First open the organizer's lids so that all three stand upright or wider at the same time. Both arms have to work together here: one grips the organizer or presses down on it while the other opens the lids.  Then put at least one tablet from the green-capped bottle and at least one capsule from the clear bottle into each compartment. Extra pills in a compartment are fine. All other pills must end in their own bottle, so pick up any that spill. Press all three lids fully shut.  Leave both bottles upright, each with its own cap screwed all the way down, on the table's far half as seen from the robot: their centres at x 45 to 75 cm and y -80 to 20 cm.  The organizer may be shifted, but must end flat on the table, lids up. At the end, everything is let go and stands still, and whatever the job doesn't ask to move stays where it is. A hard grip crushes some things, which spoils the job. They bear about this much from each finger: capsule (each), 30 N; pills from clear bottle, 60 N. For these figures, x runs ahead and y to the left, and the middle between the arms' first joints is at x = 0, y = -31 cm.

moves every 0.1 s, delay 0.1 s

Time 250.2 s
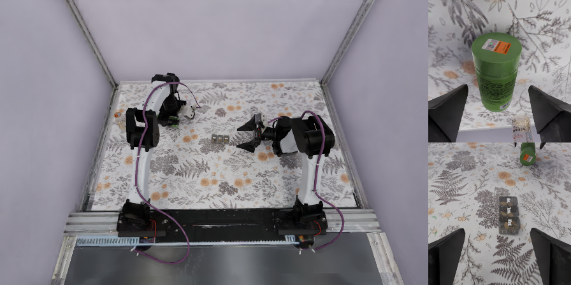C560 R525723387400502507507501600086 L443734419503600500477501403080

L504514499
L504514498
L504516496
L503514496
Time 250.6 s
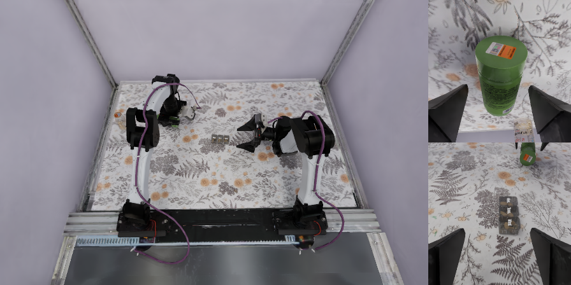C560 R525723387400502507507501600086 L444735419503600502477502403080

L503512496
L503510496
L502510496
L502510495
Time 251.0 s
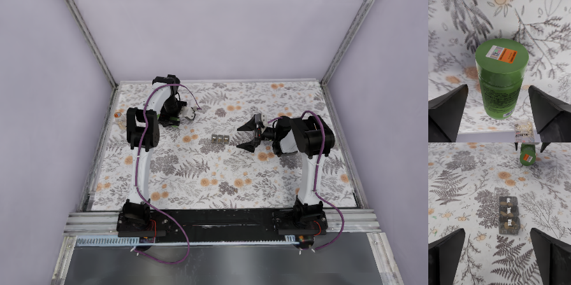C560 R525723387400502507507501600086 L444736420504600502477503403080

L502508495
L502506497
L502504498
L501503499
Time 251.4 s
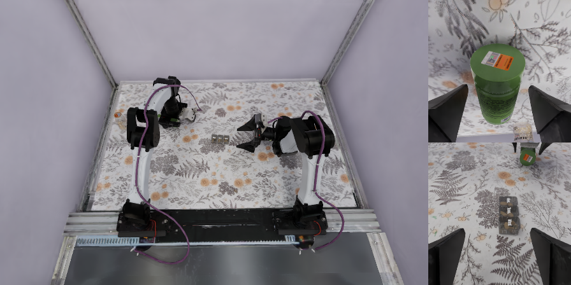C560 R525723387400502507507501600086 L444738419503600501477501403080

L500503499
L500502499
L500502499
hold
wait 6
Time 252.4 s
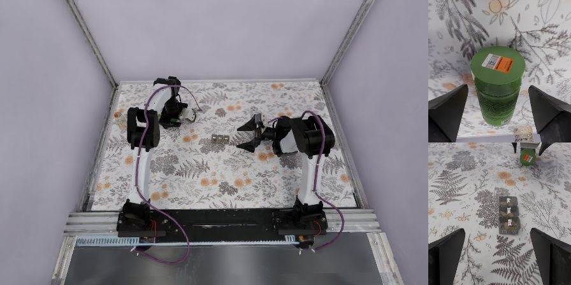C560 R525723387400502507507501600086 L445738419504600500477501403080

hold
hold
hold
L499499500500501500460
L500499500500501500460
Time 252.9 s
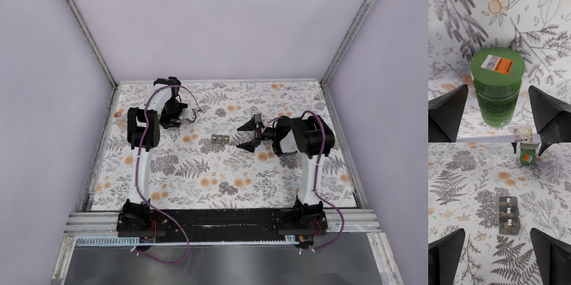C560 R525723387400502507507501600086 L445739418504600500477501403075

L500492501500501500460
L500484501500500500460
L500475502501499496460
L500466503502497493460
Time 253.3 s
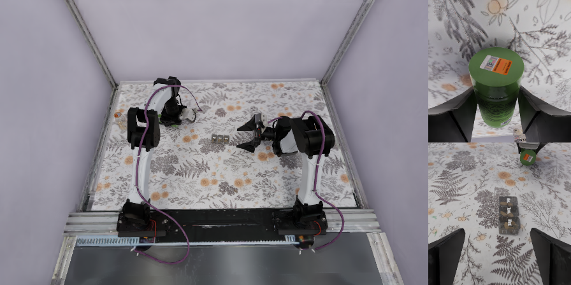C560 R525723387400502507507501600086 L445738418504600500477501403051

L500465503503495486490
L502465502504493481490
L500465503505490477490
L500461505507489475490
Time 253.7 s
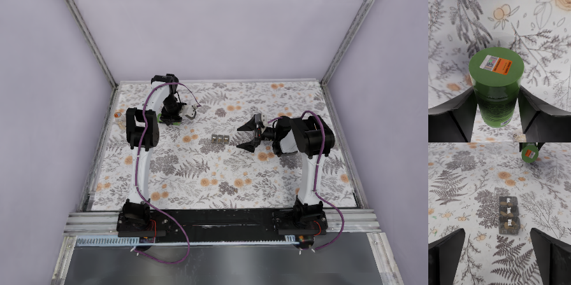C560 R525723387400502507507501600086 L447736418515599498480501402051

L504457508509489473490
L509456511511489472490
L512458512511489472490
L513459513511489472490
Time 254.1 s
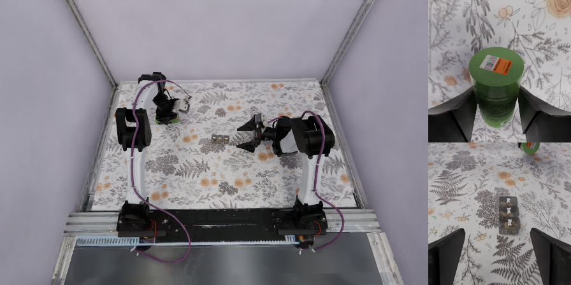C560 R525723387400502507507501600086 L446731417537593502492506401051

L513459515511489471490
L513458516512489471490
L513458517512489471490
L514457518513489471490
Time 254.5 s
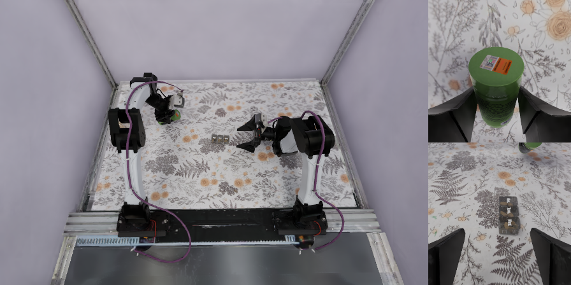C560 R525723387400502507507501600086 L449729418556582509504508400051

L516456520513489470490
L516456521514489470490
L516456523514489470490
L515456524515489470490
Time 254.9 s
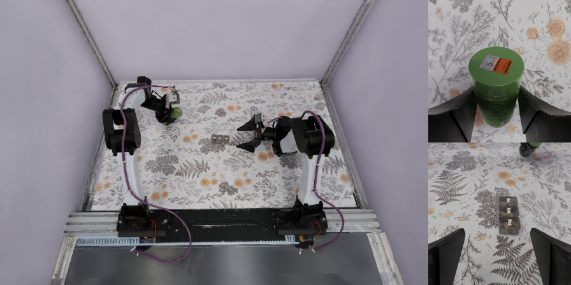C560 R525723387400502507507501600086 L452727419572567519518508402051

L515456525515489470490
L515456526516489470490
L514456527517490470490
L512457527518490471490
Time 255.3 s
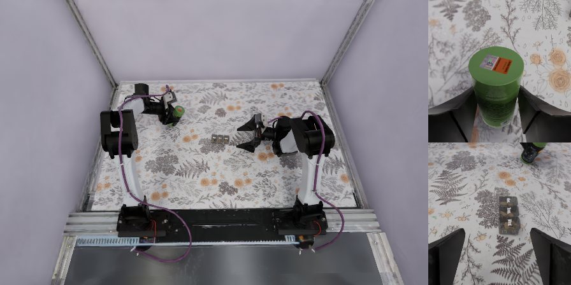C560 R525723387400502507507501600086 L457727421582547531533504406051

L510461526517490471490
L508465524517490472490
L506469522516490472490
L505475520517490471490
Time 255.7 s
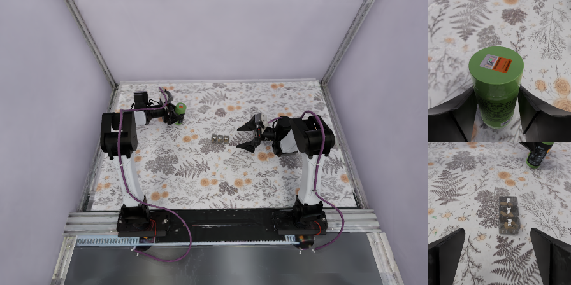C560 R525723387400502507507501600086 L460726425587525543545500411051

L505482515515492476490
L504484511514494480490
L503484508512496485490
L501485506510497491490
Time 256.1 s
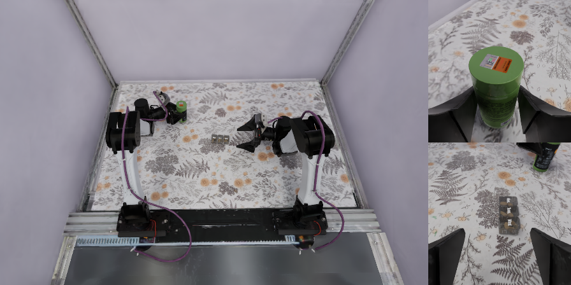C560 R525723387400502507507501600086 L462727428587505550550497413051

L499488505507497495490
L498490505506497497490
L498492505506497498490
L497494506506497499490
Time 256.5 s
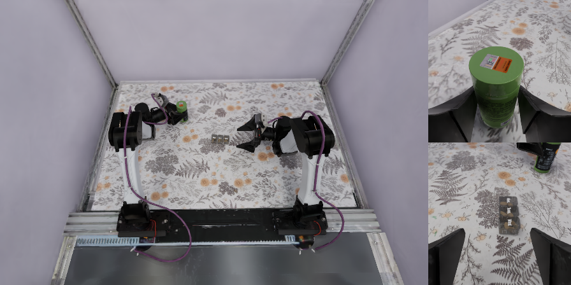C560 R525723387400502507507501600086 L463727429586499550550497414051

L496496506505497499490
L496496506505497500490
L496496506504497500490
L497496506503497500490
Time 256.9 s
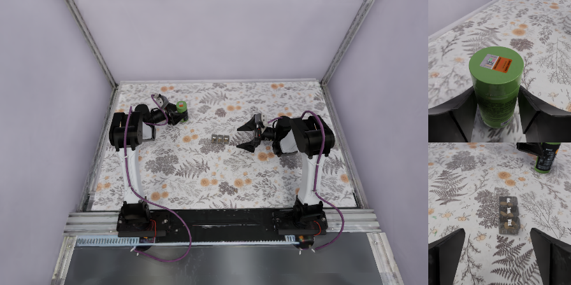C560 R525723387400502507507501600086 L463727429586498550550498413051

L496496506503497500490
L496496506503497500490
L496496506503497500490
L497496506503497500490
L497496505503497500490
L498496505503497500490
L498496504502498500490
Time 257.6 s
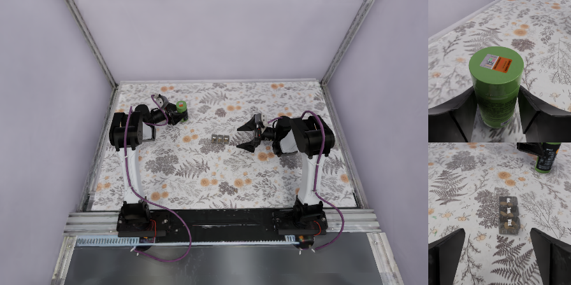C560 R525723387400502507507501600086 L463727429586498551551499414051

L499496503
L500496501
L500496501
L500496500
